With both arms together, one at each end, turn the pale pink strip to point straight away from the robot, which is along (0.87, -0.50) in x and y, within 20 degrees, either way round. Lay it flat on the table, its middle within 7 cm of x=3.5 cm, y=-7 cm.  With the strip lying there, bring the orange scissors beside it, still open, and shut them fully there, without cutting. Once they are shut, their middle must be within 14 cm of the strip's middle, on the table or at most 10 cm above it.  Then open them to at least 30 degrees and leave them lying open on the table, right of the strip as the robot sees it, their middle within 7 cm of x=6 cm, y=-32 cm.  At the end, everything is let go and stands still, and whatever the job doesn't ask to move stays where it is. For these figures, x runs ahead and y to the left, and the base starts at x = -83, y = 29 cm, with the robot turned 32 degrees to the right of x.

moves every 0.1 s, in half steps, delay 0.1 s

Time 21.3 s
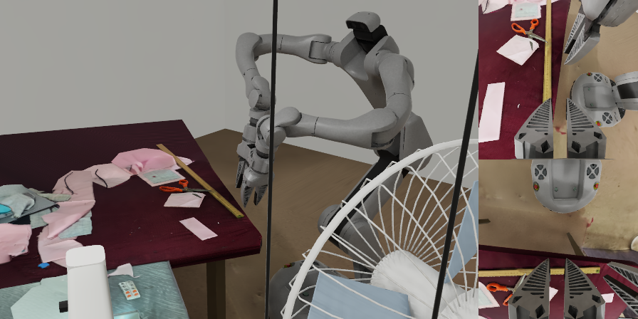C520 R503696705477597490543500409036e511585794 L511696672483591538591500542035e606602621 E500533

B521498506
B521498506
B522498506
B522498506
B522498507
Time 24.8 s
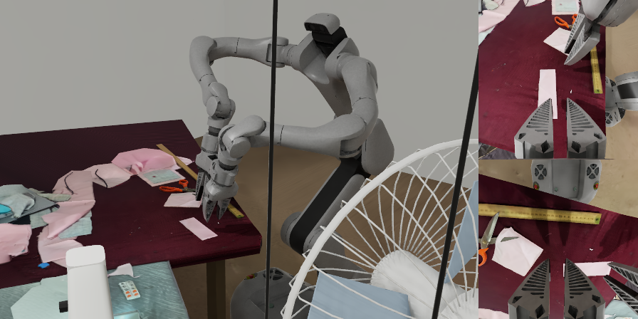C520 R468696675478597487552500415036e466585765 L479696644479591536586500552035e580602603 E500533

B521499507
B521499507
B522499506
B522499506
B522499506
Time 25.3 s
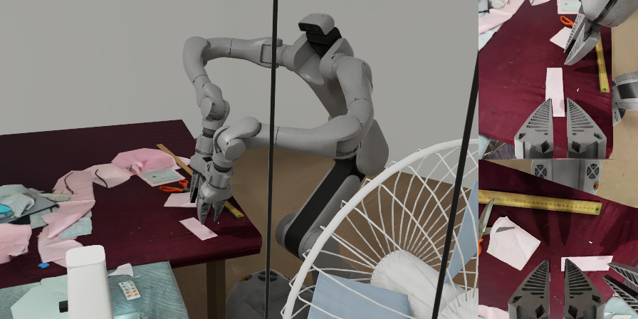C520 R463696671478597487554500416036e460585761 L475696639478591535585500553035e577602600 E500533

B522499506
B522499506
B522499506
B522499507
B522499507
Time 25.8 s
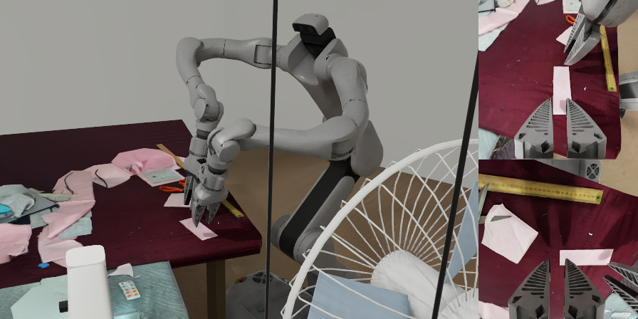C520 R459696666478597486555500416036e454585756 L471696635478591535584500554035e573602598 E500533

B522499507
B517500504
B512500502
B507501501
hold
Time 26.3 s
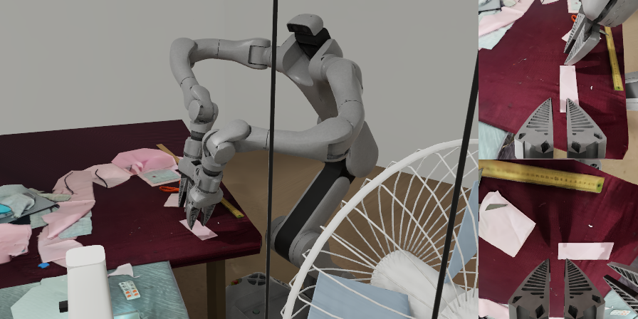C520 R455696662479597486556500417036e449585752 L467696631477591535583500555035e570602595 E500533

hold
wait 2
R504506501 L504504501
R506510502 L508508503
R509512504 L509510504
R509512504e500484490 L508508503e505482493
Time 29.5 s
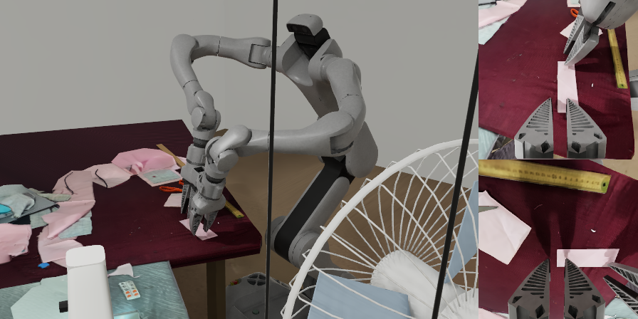C520 R457702663479597486556500417036e449581747 L470702632477591535583500555035e569597593 E500533

R502506501 L502506501
R502506501 L502508501
R500508500 L502510501
R500508500 L502510501
R498508499 L502508501
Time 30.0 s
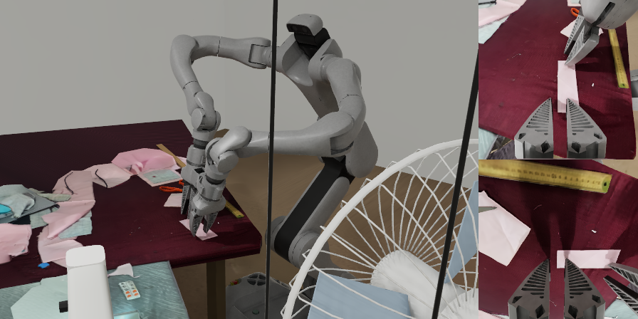C520 R457703663479597486556500417036e449581747 L470703632477591535583500555035e569597593 E500533

R498508499 L500508500
R498508499 L500510500
R501506498 L500510500
R499506497 L500510500
R498508499 L501510498
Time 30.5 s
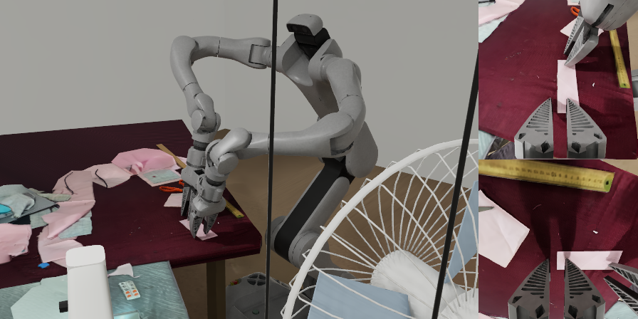C520 R457705663479597486556500417036e449582747 L470704632477591535583500555035e569598594 E500533

R498508499 L501510498
R500500500 L500500500
L500500500
R500498500
R500498500
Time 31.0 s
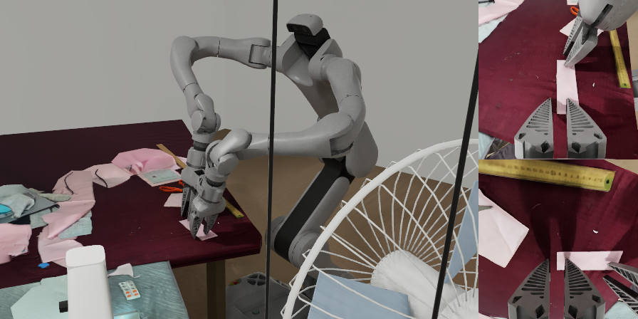C520 R457705663479597486556500417036e449582746 L470704632477591535583500555035e569598594 E500533

R499496502
R499496502
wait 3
L500502500
R500500500500500500471 L500502500500500500471
R500500500500500500471 L500502500500500500471
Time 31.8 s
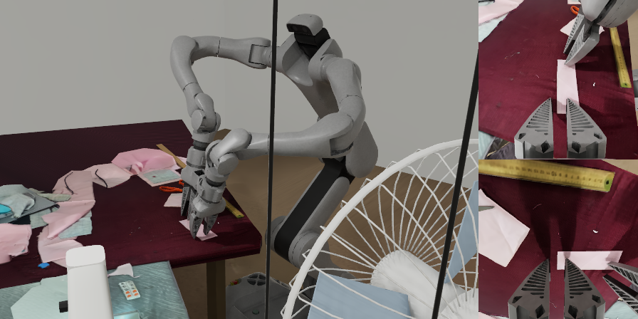C520 R457704663479597486556500417028e449582747 L470704632477591535583500555027e569598594 E500533

R500500500500500500488 L500502500500500500488
hold
hold
hold
R498482499 L500484500
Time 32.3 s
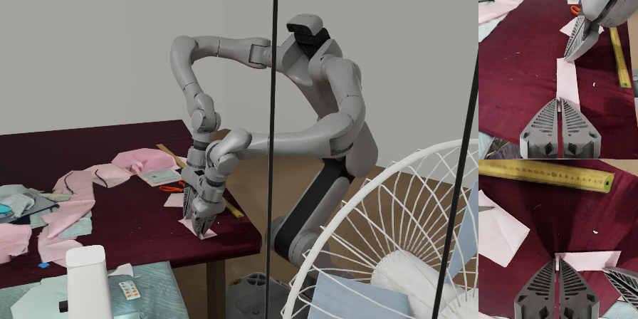C520 R457704663479597486556500417008e449582747 L470704632477591535583500555008e569598594 E500533

R498464499 L500466500
R499472497 L499472497
R499488497 L499488497
hold
hold
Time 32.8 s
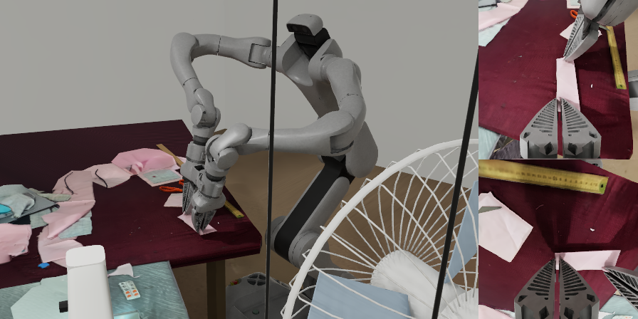C520 R456700663478597486556500417008e449579748 L469700632477591535583500555008e570596593 E500533

hold
hold
R495500497500492500500 L503500499500492500500
R489500495500484500500 L506500502500484500500
R481502489500478500500 L509504504501478498500
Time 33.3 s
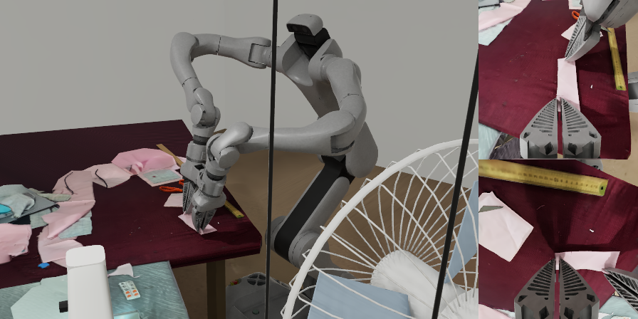C520 R457700662479597485559500419008e449579748 L470699632476591534581500558008e571596593 E500533

R480502491500476500500 L511506505501476498500
R478502490500474500500 L513508506500474500500
R479502488500474500500 L514508507500474500500
R478502487500472500500 L518510510501472498500
R479504485500470500500 L516512511501470498500
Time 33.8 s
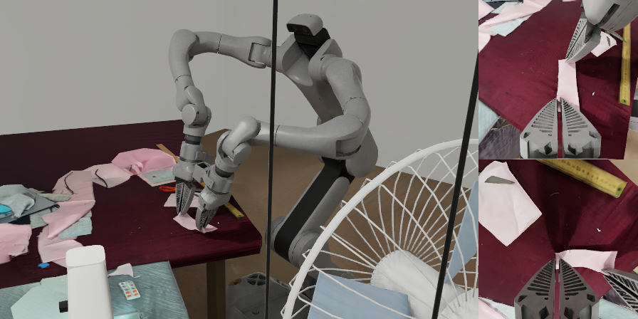C520 R452699659483597481575500434008e449576748 L471698632468591528566501575008e576600593 E500533

R479504485502468501500 L519514515501470498500
R480504486502466501500 L520516521502470497500
R481504485500466500500 L520516524502468497500
R481504485500466500500 L519518528502468497500e501516506
R483504483503466499500 L510508517498466499500
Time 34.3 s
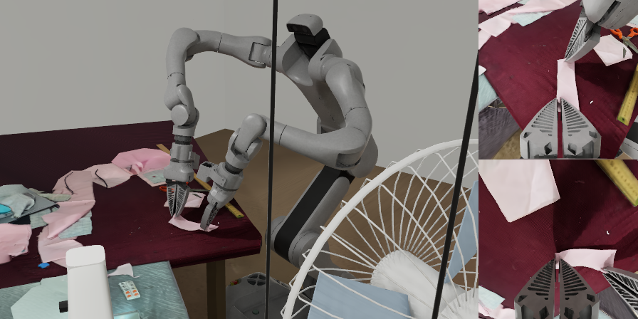C520 R448699654489597476591500458008e449575746 L474700635462591519543499590008e580611596 E500533

R485504483503466499500 L506502509498462499500
R486504481502466501500e502508480 L506502512498460499500
R489504480500466500500e504510481 L509504518500458500500
R495506479501468498500 L511508522501456498500
R494506481501470498500 L507506522501456498500e488478489
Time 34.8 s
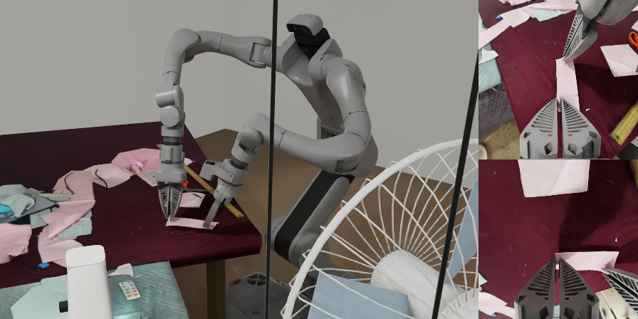C520 R444699649496597474599500487008e450575741 L475700638458591507518500598008e580614598 E500533

R498506489500480500500 L504504515501470498500e485456480
R489506492501482503500 L489484492498476503500
R490504486502478501500 L490490500499476502500
R483504486501482503500 L483478493499478504500
R478504487498482506500 L474468489497480508500
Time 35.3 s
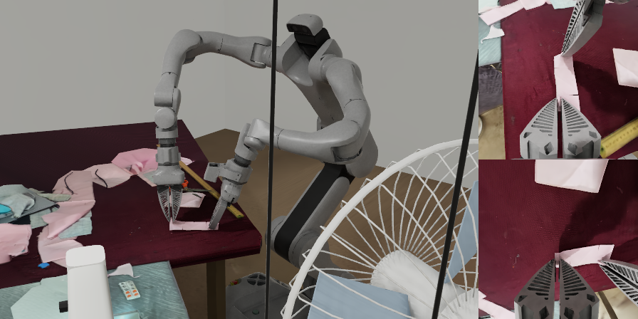C520 R445699646504597475600498507008e451575736 L479703643461592498495500600008e573602594 E500533

R486504488501480503500 L483482503499480504500
R482502487499482504500 L474474502501480506500
R484506489499486504500 L474478502498484506500e445432508
R491510492499488502500 L484490506499488504500e448446512
R490512493499488502500 L483490507499490504500
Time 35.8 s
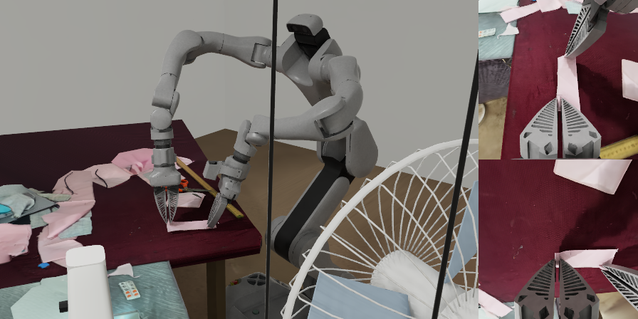C520 R444700643506597475598499521008e452575733 L478702643460591492479500598008e562585594 E500533

R493512495502490501500 L485494507501490503500
R499512497503492499500 L493500507500492500500e465474515
R499512497500492500500 L493500503500492500500e466474513
R496512499499492502500 L489496502501492503500
R498510499500494500500 L492500504501492503500
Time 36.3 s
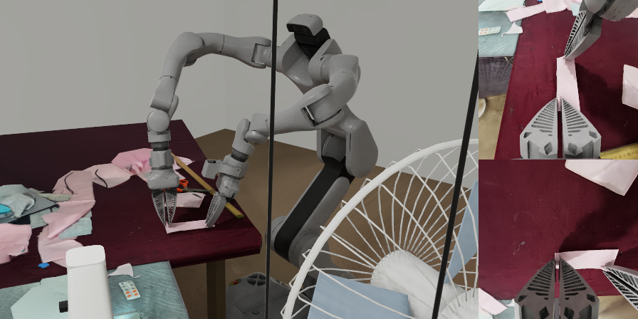C520 R443701641507597475596500528008e453576731 L476702644460591489473500596008e554578597 E500533

R502510501501494498500 L498506503500494500500e470482515
R503512499503492499500 L497504505500494500500e467476519
R497512498502492501500 L491498503499494502500
R498510499500494500500 L492500504499494502500
R501512503 L497504501
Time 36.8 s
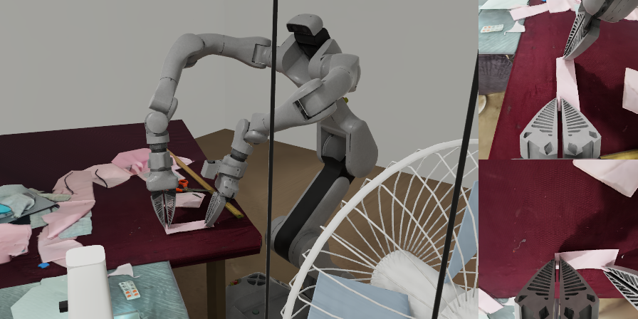C520 R443702640508597476595500533008e453577730 L476703645461591487468500595008e548575600 E500533

R502512504 L497506501e473472518
R501514506 L498506499e470462523
R496512502 L490498500
R496512502 L490500500
R501512503 L496504499e477476518
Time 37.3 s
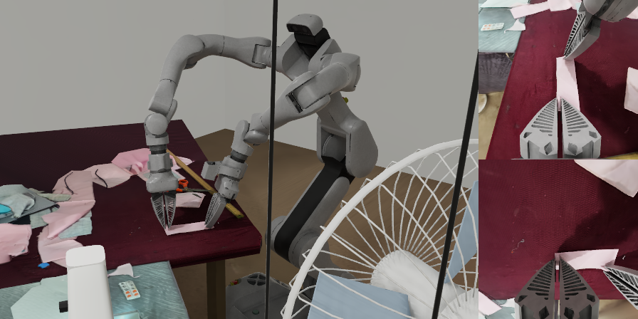C520 R443703640509597476594500533008e453578730 L476704645461591486467500594008e544571603 E500533

R499510504 Le480476518
R499508504 L496498499
R501506503
R501506503
R501506503
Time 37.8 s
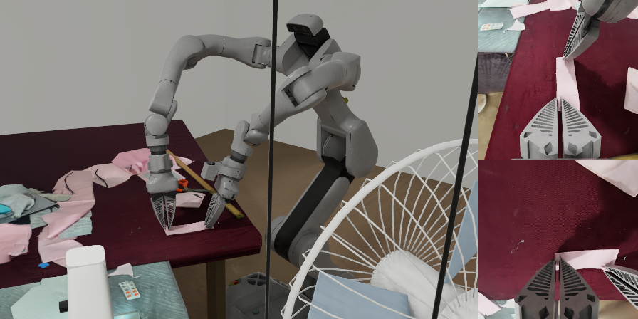C520 R443704640509597476594500533008e453578729 L476704645461591486467500594008e542568605 E500533

R501506503
R502504501
hold
hold
R502500501500500500520 L498498499500500500519
R500496500500500500520 L498494499500500500519
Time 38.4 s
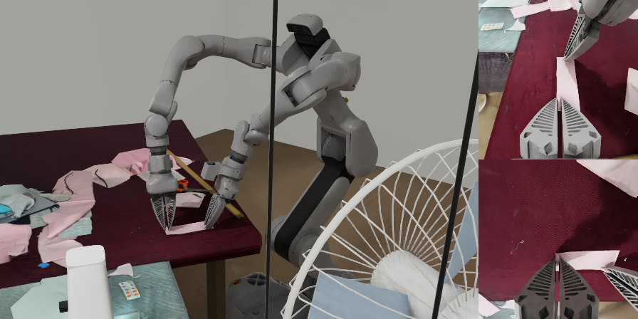C520 R443704640509597476594500534011e453578729 L476704645461591486467500594010e542568605 E500533

R497478501500500500513 L500478500500500500513e493460514
R496462499 L500464500e493442517
R495460507502516501500 L489454495501512503500
R499464512503534502500 L494462488501522503500
R497464515505540503500 L500468483499526502507e527440499
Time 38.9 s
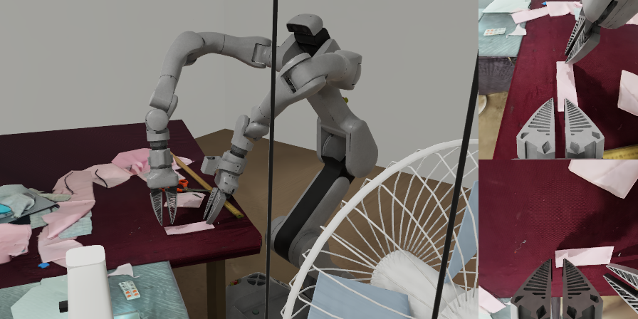C520 R443699642507597476596500527026e453575731 L476699645460591488470499596024e542559607 E500533

R497466518504538501500 L500468483500526500507e527440504
R496466517504538501500 L494462484499526502507
R497466518504540501500 L495464479497524501500
R499466516504538501505 L498468479497524501506
R499466516506538499505 L499468480499526502505
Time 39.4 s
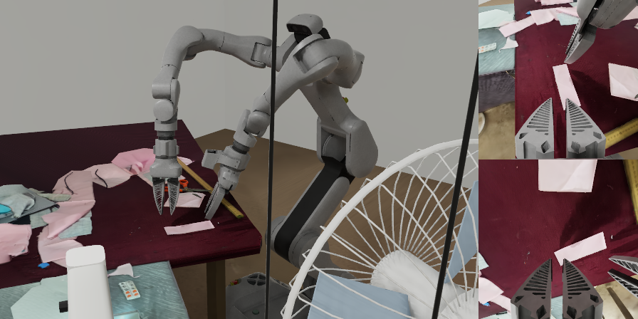C520 R442692646498598480600501492027e452571733 L476692641458591497492499600033e550547606 E500533

R497464515504538498505 L501468481500526500506
R495464514503538499500 L499468480498524499500
R496464512503538499500 L499468477498524499505
R495466514504538501500 L500470478500526500500e537480492
R493466514504540501500 L502470477499524502506e538484490
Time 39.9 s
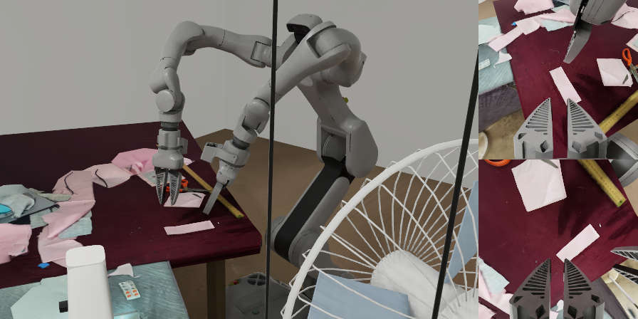C520 R443685650493599485591500458032e452567735 L476684638459591507514499599040e557539606 E500533

R495466514503540499500e498486513 L503470478498524499505
R495466514501538498500e497488515 L505470479498524499506
R499466512502538497500 L503470475498524499500
R497478505501522498500 L501482484498514499500
R494490501500506500500 L500494490
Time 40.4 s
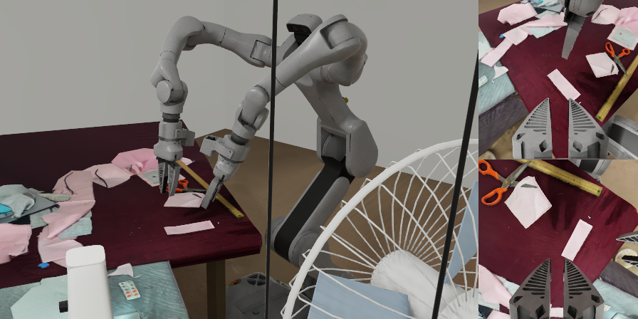C520 R442678654491599491573500431032e452564738 L477677634461591515534499594046e564535606 E500533

L503502495e507506493
L505502496e507506493
L505504496
L504504498
L504504498
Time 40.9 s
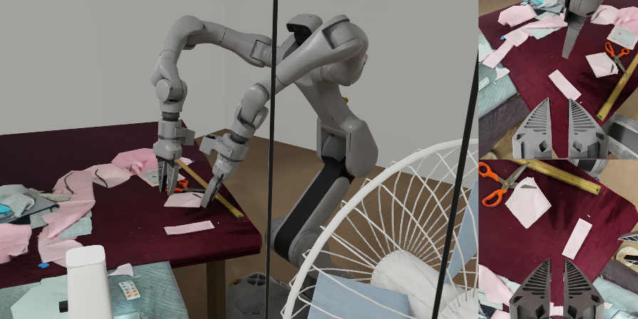C520 R442677654491599491572500430032e452563738 L476677634461591515535500594046e565535606 E500533

L503504500
L500502500
hold
hold
R489502512502506501500e499498509
R457508548502518504500e493492539
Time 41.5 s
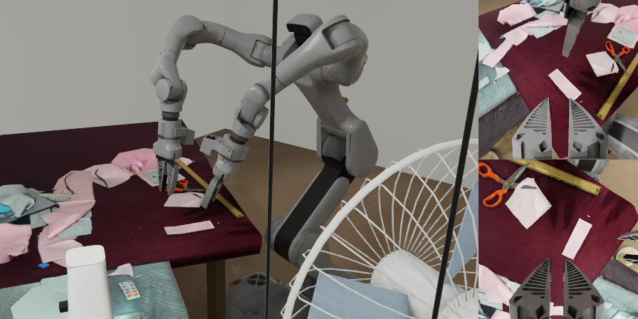C520 R441677655491599491571500430032e452563740 L477677634461591515535500594046e565535605 E500533

R418514597501534506500e490486578
R399520644500550507500e490484615
R409524676499562504500e499490641
R444534692498568499500e512500654
R486544691496568495500e527514658
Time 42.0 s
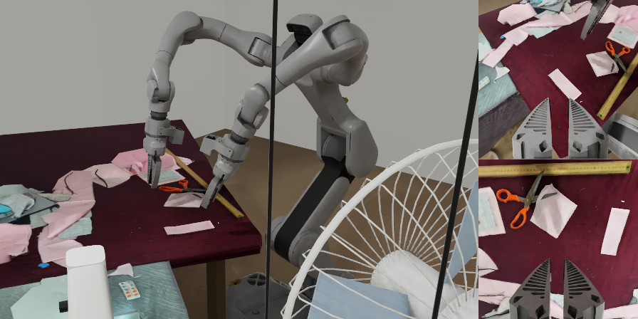C520 R423684688486599499540505409032e451561762 L477677633461591515535500594046e565535605 E500533

R534550668495566489500e539526650
R572550631493562485500e548538631
R591544590494552484500e549542605
R585532552493538485500e541538575
R557520523494522491500e528526544
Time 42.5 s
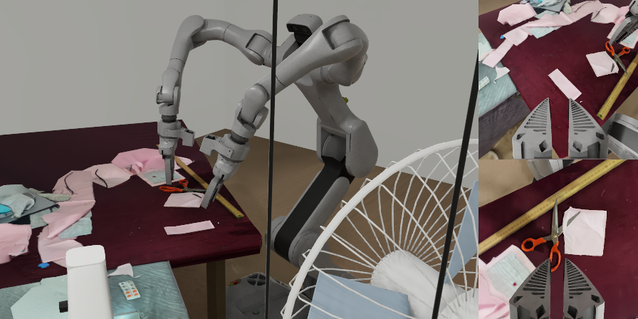C520 R436697725498600502490502400032e460567793 L477677634461591515535500594046e565535605 E500533

R520504502497510498500e512512518
hold
hold
hold
hold
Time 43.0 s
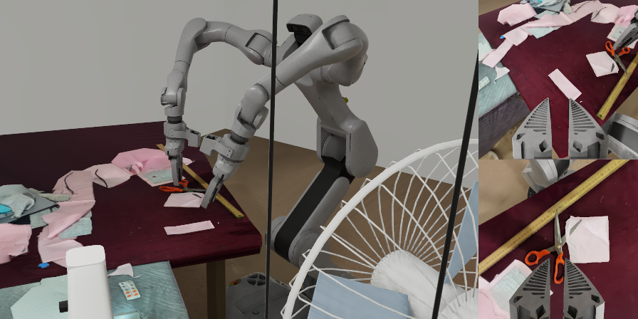C520 R441699727500600501483501401032e463570798 L477677634461591515535500594046e565535605 E500533

R498500496500500500510
R499502494500500500510
R500506497500498500506e502522504
R498506496e503528507
R506510499
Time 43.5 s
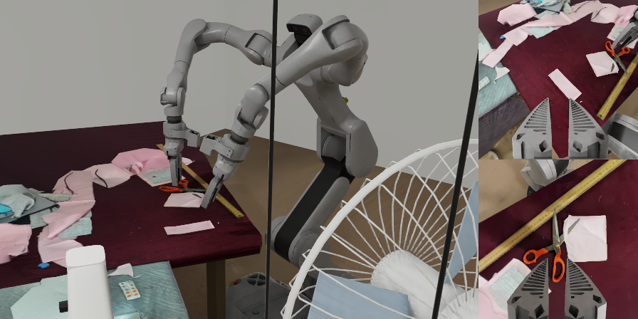C520 R441698726500600500484500401041e463571798 L477677634461591515535500594046e565535605 E500533

R503510500
R500508497
R496506495
R498504496e500512500
R498506499e500514503
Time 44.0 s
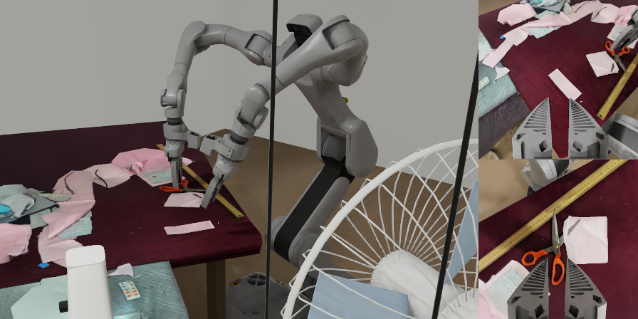C520 R441700725500600500484500401041e463574798 L477677634461591515535500594046e565535605 E500533

R502510504
R500510503
R496508499
R496508499
R496508499
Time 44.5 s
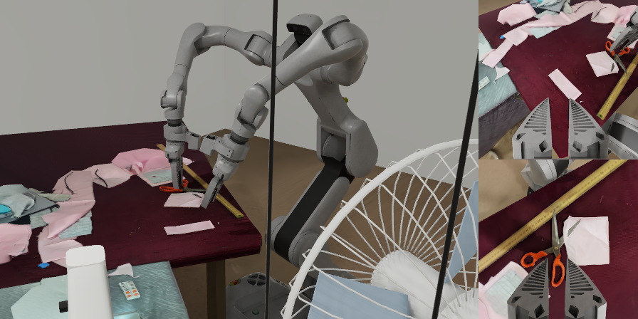C520 R442701725501600500484500401041e463575798 L477677634461591515535500594046e565535605 E500533

R496506499
R496506499
R494506498
R494506498
R494506498
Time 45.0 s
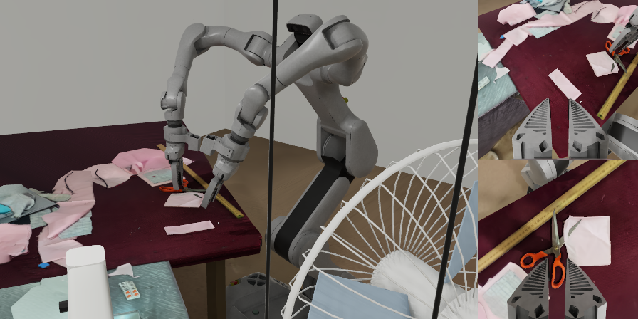C520 R442702725501600500484501401041e463575798 L477677634461591515535500594046e565535605 E500533

R497508498
R497506498
R496506499e500512500
R496506499e500512500
R500510503
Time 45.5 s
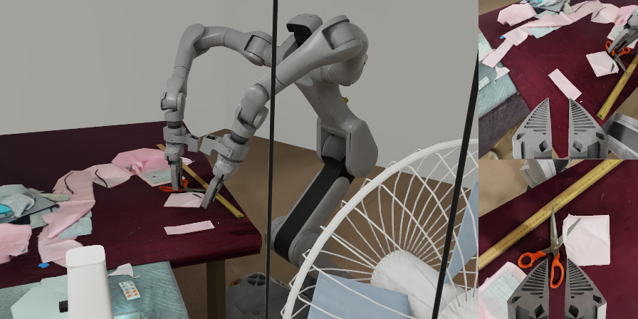C520 R441703725500600500484500401041e462576797 L477677634461591515535500594046e565535605 E500533

R499508502
R496508499
R496508499
R496508499
R496506499
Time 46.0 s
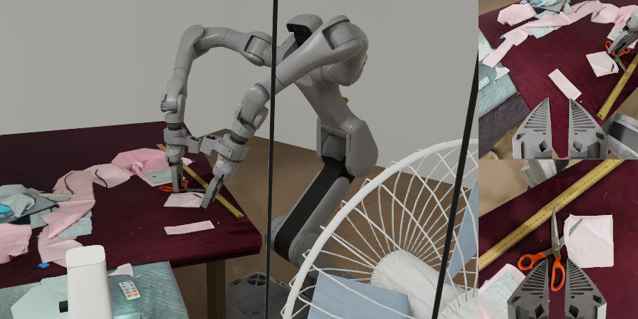C520 R442705725501600500484501401041e462577797 L477677634461591515535500594046e565535605 E500533

R496506499
R497506498
R494508498
R494506498
R500500500
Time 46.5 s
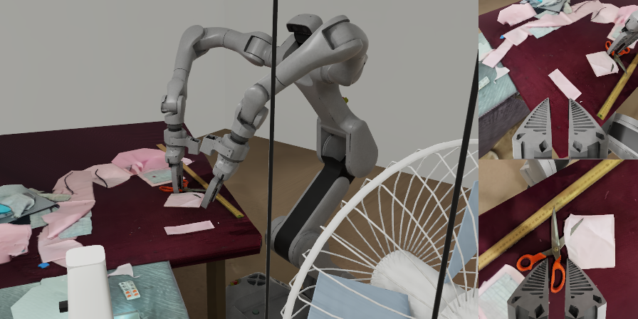C520 R442706725501600500484501401041e462577797 L477677634461591515535500594046e565535605 E500533

hold
hold
R498502503
R498502503
hold
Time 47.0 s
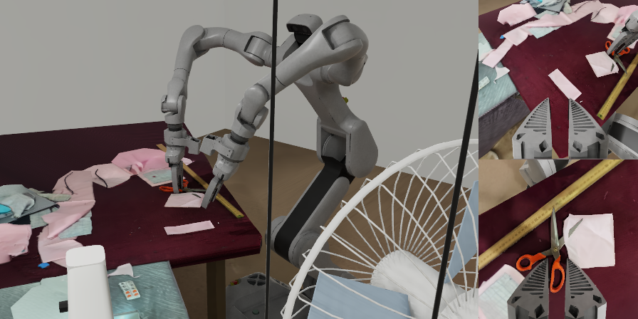C520 R442706725500600500484500401041e462577797 L477677634461591515535500594046e565535605 E500533

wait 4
R500498500
R500498500500500500468
R500500500500500500468
R501500498500500500485
R501500498500500500489
R501500498501500498490
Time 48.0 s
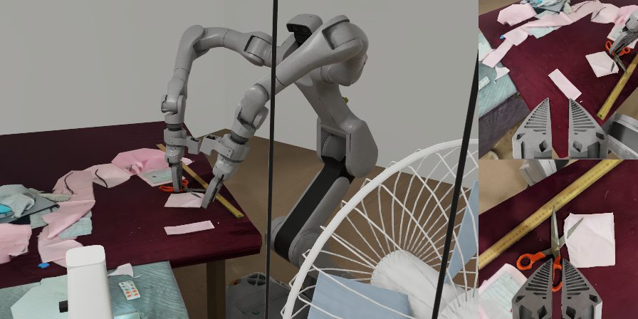C520 R441705725500600500484500401021e462577797 L477677634461591515535500594046e565535605 E500533

R500500500501500498490
R501480498
R501460498
R501468496
R501488496
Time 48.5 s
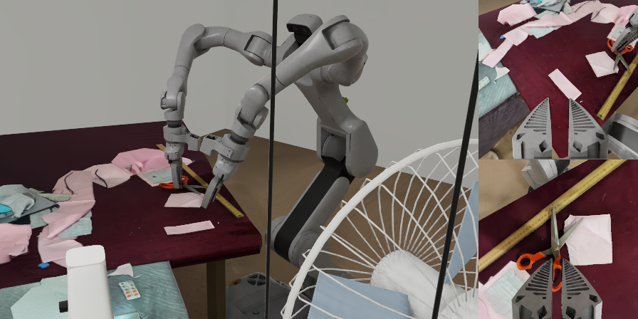C520 R441701725500600501484501401021e463576798 L477677634461591515535500594046e565535605 E500533

hold
hold
hold
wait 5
R498498489500496500490
R497496476500492500490
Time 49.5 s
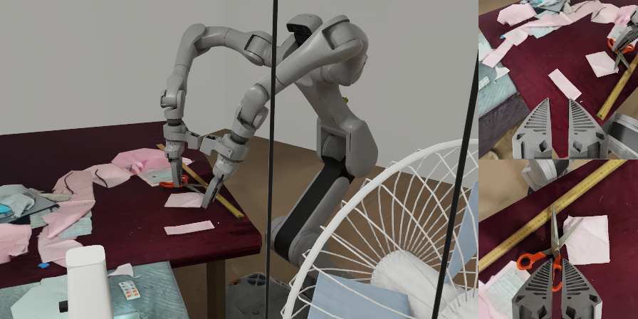C520 R442700725501600501484501401021e463576798 L477677634461591515535500594046e565535605 E500533

R494494467499490502490
R496498475500490500490
R498498474500490500490
R496498471500490500490
R496498468498490499490
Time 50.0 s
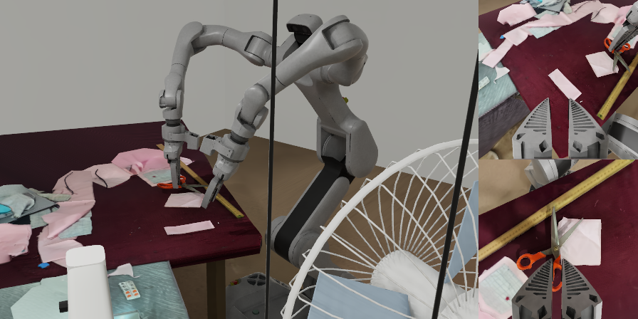C520 R441699719500600501492501400021e459574792 L477677634461591515535500594046e565535605 E500533

R496498468500490500490
R497498473500490500490
R498500472500490500490
R497502469500490500490
R497502466500488500490
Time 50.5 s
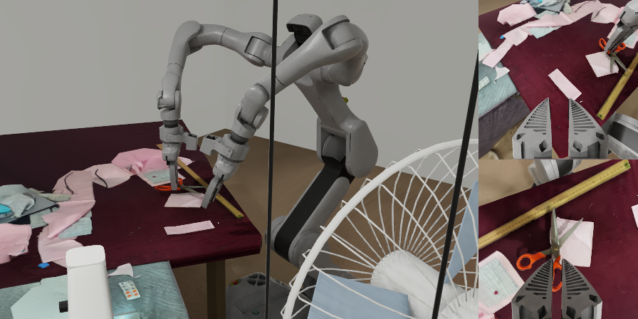C520 R440698712501600501501501400021e455572785 L477677634461591515535500594046e565535605 E500533

R498502467498488499490
R498502467498488499490
R498502474500492500490
R498502472500492500490
R497502469499490502490
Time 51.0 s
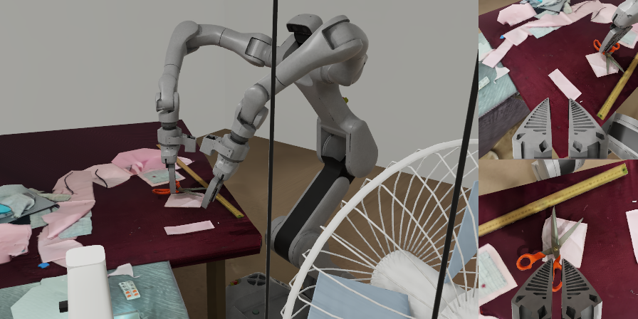C520 R439698705501600501510501400021e452571778 L477677634461591515535500594046e565535605 E500533

R497502466499488502490
R497502466500488500490
R495502465500488500490
R497504466498488499490
R500504466498490499490
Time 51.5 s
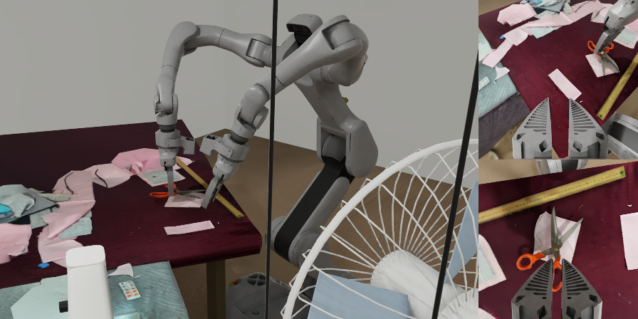C520 R438698698500600501519501402021e450571771 L477677634461591515535500594046e565535605 E500533

R498502467500490500490
R500502466500488500490
R498502464498488499490
R498502464498488499490
R497502466500488500490
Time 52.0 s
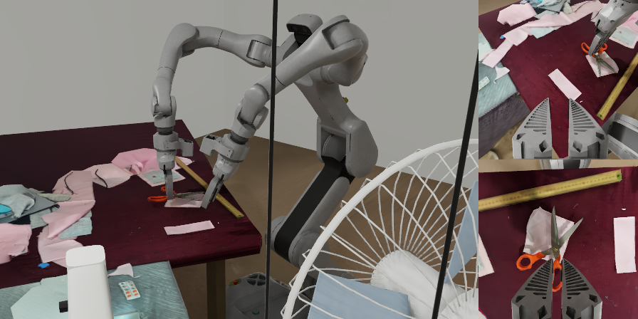C520 R438699691501600501528501404021e449572763 L477677634461591515535500594046e565535605 E500533

R497504476499492502490
R498504474499492502490
R497502469500490500490
R496500463500488500490
R498502467498488499490
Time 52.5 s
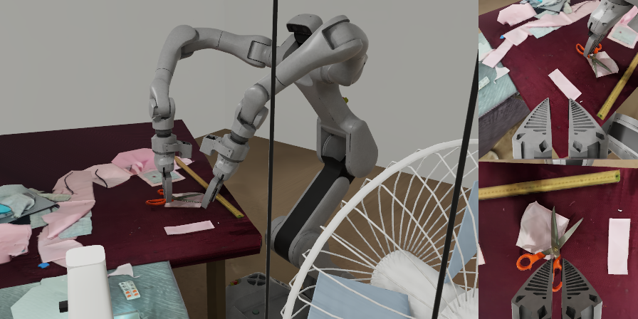C520 R437699684500600501536501407021e448573757 L477677634461591515535500594046e565535605 E500533

R500504466498488499490
R497504466500490500490
R497504466499490502490
R498506467499488502490
R500508466500488500490
